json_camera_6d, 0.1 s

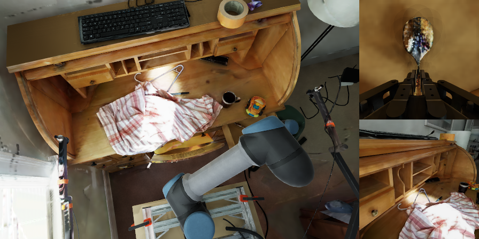R 454 67 1263, -35 11 93, -51 81 -28, 7. Camera 1260, 0 -33 -94
{"arm": {"position": [0.454, 0.067, 1.263], "rotation": [0.786, 0.573, 0.233, -0.508, 0.813, -0.285], "gripper": 0.007}}

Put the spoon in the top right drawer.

{"arm": {"position": [0.454, 0.065, 1.269], "rotation": [0.785, 0.573, 0.234, -0.508, 0.812, -0.286], "gripper": 0.000}}
